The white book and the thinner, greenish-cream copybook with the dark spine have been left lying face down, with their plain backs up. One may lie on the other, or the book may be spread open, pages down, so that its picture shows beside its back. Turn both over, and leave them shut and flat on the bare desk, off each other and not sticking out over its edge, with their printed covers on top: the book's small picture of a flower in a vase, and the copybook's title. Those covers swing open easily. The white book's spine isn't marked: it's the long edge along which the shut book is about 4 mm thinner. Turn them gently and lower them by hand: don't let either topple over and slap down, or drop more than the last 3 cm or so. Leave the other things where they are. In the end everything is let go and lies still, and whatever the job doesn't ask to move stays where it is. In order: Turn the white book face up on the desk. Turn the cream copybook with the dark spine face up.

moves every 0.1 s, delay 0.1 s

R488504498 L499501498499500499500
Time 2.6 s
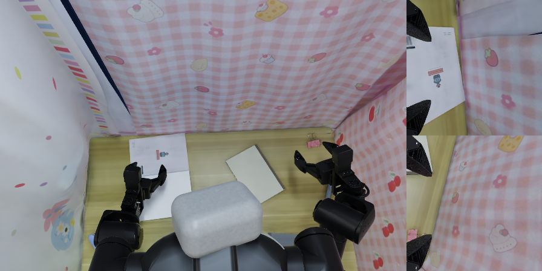C571 R587771334477560577595499530093e578760215 L448804328511559580599497489093e438754194

R475509497499500501500 L497502497499499498500
R466512495498499502500 L495501497498499497500
R464513494497499502500e494498490 L496502495498499496500e480496500
R463513494497499503500e496497490 L494501497499499497500e476495499
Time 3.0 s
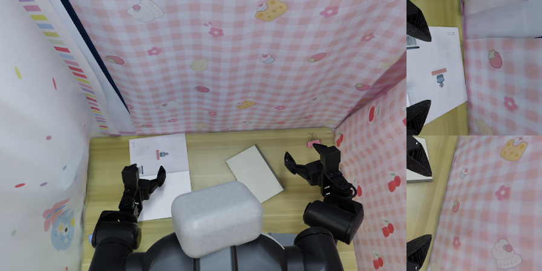C571 R578775333476561576596500529093e574760213 L447805327513560579599492490093e437754194

R475508495 L493504496
R476509495498499502500 L495503496498500498500
R470511495498500502500 L496503495498499497500
R463512494497499502500 L494502496498499497500e485496500
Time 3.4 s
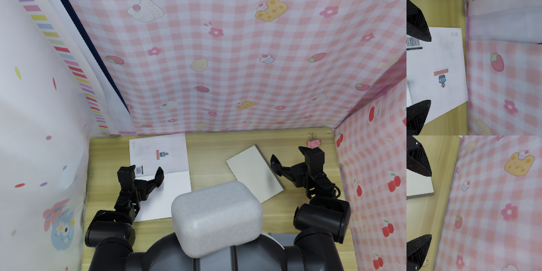C571 R567779332475562574595503530093e573759210 L445805326514561578599489491093e431752194

R474508495498499502500e501499498 L497502497498499498500e482495500
R474508496498499503500e501499498 L493503497498500500500
R472511495497500502500 L497503495498500497500
R464512494496499503500 L494503495498499497500
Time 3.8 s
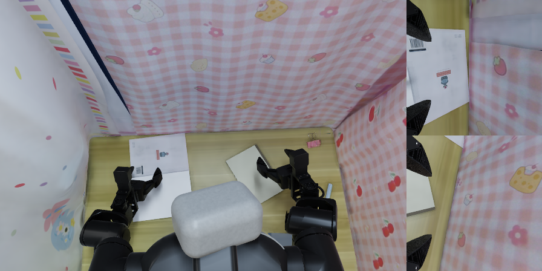C571 R556783331473564572595507530093e570759209 L444806325516562576599485492093e427751194

R475508496497499502500 L495503496e490496499
R475508497498499502500 L496503496498499498500e488495499
R470511496497500503500 L496504495498500497500
R463513493495499504500e491502503 L494504495498499497500
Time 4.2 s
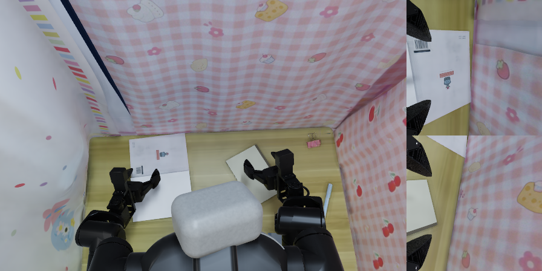C571 R546786330471565570595510530093e567760210 L443807323517563575598481493093e425750194

R475508496497499503500e499502504 L495503496
R477507497497499503500 L496503496498499498500
R472511495496500503500 L497504495498500497500e491496499
R464511495496499504500 L495504495498499497500e489495499
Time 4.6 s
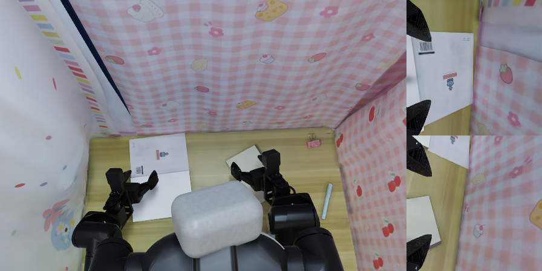C571 R533791327467568565594517530093e564760211 L442808322520565574597477494093e424750193

R477508497497499502500 L494503496
R477508497496499503500 L495503496498499498500
R470510495495499504500 L495503495498500497500
R468512495495499504500 L494504495498499497500
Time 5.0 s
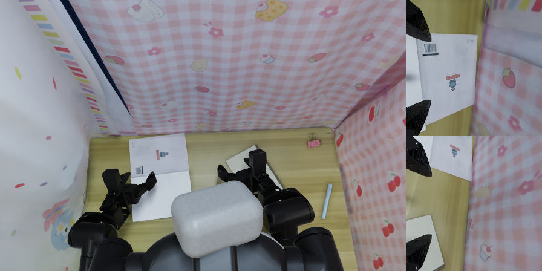C571 R521795326463570561593523530093e563761214 L440808320521566572596473496093e422749193

R478508497497500503500 L496503496
R477508497496500503500 L497503496498499498500
R470511495494499504500 L496503495498500497500e493496500
R466512495494499505500 L494504495498499497500e491496500
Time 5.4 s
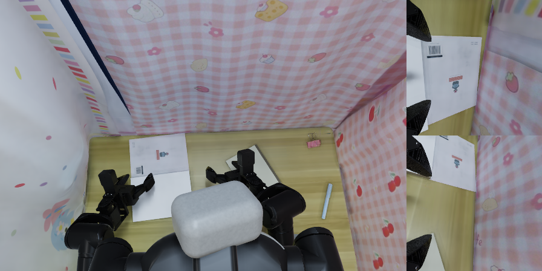C571 R510799324459572556591530528093e562762217 L439809319523567571595470497093e422748193

R478508497497500503500 L495503496
R477509496496499503500 L496503496498500498500
R470511495494499504500e501503514 L496503496498500497500
R466512494493499505500 L493504496498499497500
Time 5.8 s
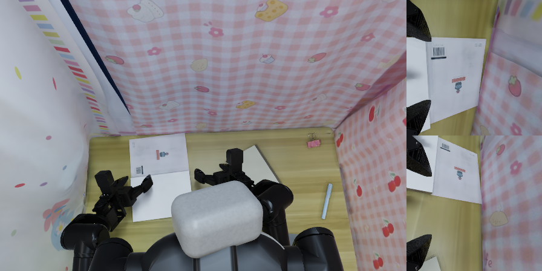C571 R500803323455573552589536527093e562763220 L438810317525567570594466499093e420747193

R479509496496499503500 L496502497
R478508496496499504500 L496502497499499499500
R474509496494499504500e501502514 L497503496498499498500
R474509495494499504500e501502515 L496504496498499497500
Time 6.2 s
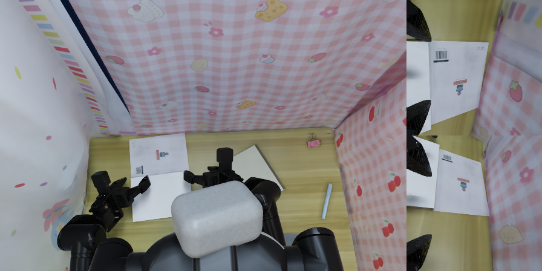C571 R488807321449573545586545524093e561764225 L436811316526568568593463500093e419747193

R480507497496499503500 L496502497
R485507496497499502500 L497501498499500499500
R487504498497500502500 L498501498
R488503498498500502500e509501512 L498501499499500499500
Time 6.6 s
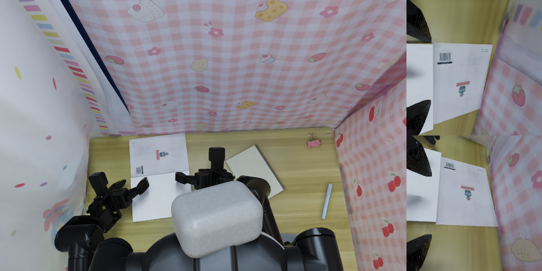C571 R480810319446574540584550522093e561765229 L435812315528569567592461502093e419747193

R490502499498499502500e512501512 L499501499
R494504498
R495502500 L498501499
R495502499499500501500e511500509 L498501499500500499500
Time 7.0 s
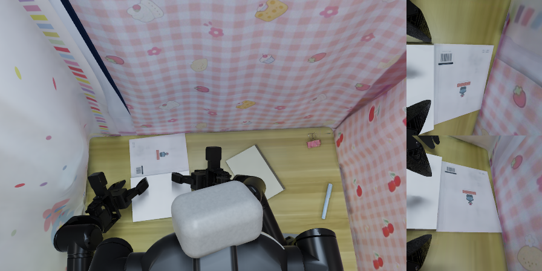C571 R477811319444573538583552521093e563765232 L435812314529569567592460502093e419747193

R494502499e514500512 L498501499
R496504499499499500500 L498501499
R495502498
R498501500e507500507
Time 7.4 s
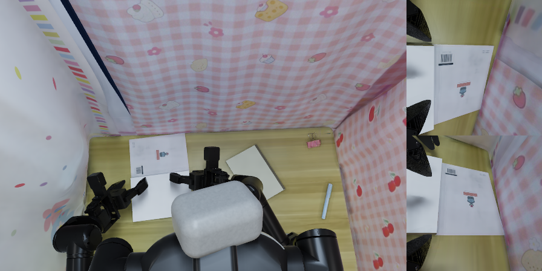C571 R475812319443573537582554521093e567765235 L434813314529569567591459502093e418747193

Re508500507
hold
hold
hold
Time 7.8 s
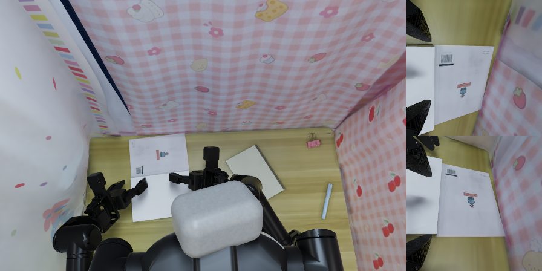C571 R474812319442573537582554521093e568765236 L434813314529569567591459502093e418747193

hold
R499508498497502499500 L504508499499501499500
R499515497495503498500 L506515498
R498515496495502498500e503500509 L507516498500502500500
R499512498497501499500e511499513 L505512499
R500511499 L502511499
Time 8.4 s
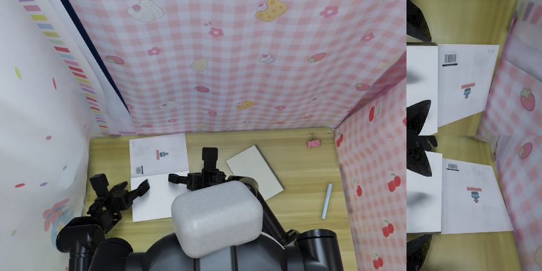C571 R474817318445576534583553515093e568765238 L436818313531569566591459500093e418747193

R500506499 L501507500
R500505500e512498510 L501505501
R500505500e514498512 L501505501
R501508499 L501506501
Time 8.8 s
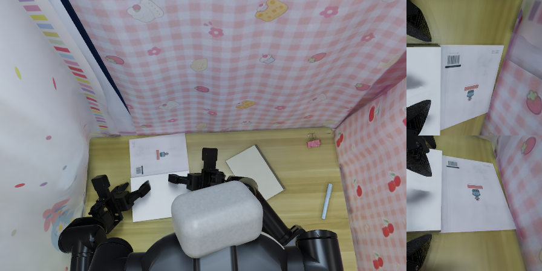C571 R474819318445576534583554514093e571765241 L436821313531569566591459500093e418747194

R499504499 L501504501
R500503500 L500503501
R500504500e510498509 L500504501
R500505499e512497511 L501504501
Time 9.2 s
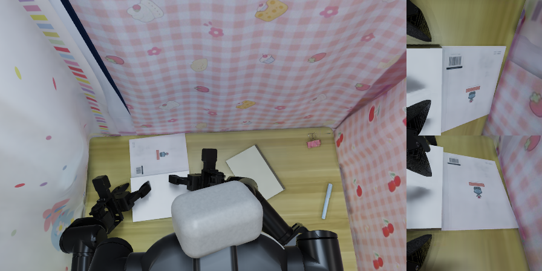C571 R474821318445576534583553515093e573764242 L436822313531569566591459500093e418747194

R502506499 L501504501
R500503499 L501503500
R501502499 L500503499
R501502499 L500503499
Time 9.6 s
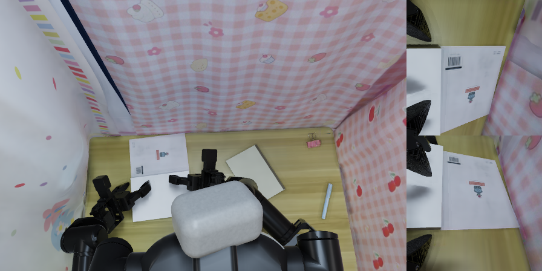C571 R473822318445576534583553515093e576764245 L436823314531568566591459500093e419748194

R501502499 L500503499
R501502499 L500503498
R501502499 L500503498
R501502499 L500503498
R501502499 L500503498
R501500500 L500501499
R501497500 L500498499
R498498500 L503499500
R494498500 L506499501
R492498500e501499509 L508500501
R492497499e503498511 L508499502
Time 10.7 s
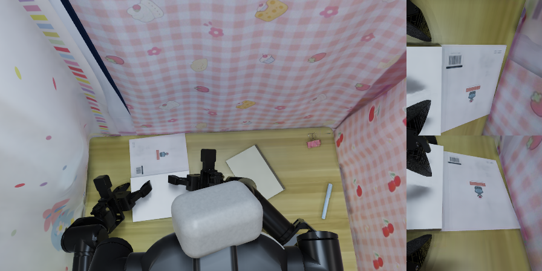C571 R473822318445577534584553515093e575764245 L437823313531569566591459500093e419748194

R493497499 L507499502
R491496497 L508498502
R488493496 L511498501
R485491494 L514497501
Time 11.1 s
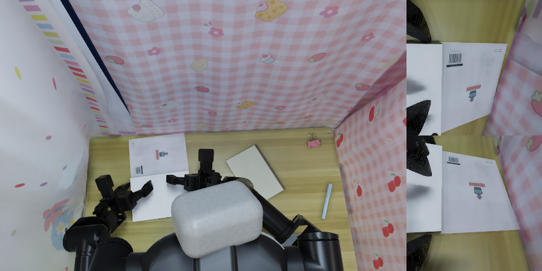C571 R472822318447577535585551514093e576763248 L438823314529569566592460501093e420748194

R486489494e500499508 L514495501
R487487494500498503500e503498510 L514492501500502497500
R488481494500497503500 L514485501500502497500
R488474494500498504500 L513479502501501497500
